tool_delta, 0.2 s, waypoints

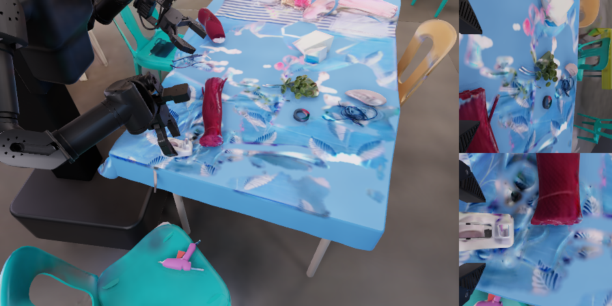R -196 788 699, 25 97 1, 2 0 -100, 82. L -112 662 1084, 78 57 -26, -30 -2 -95, 108. Camera 817, -2 76 64, 100 2 0

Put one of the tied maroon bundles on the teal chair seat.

R502500490500501499501
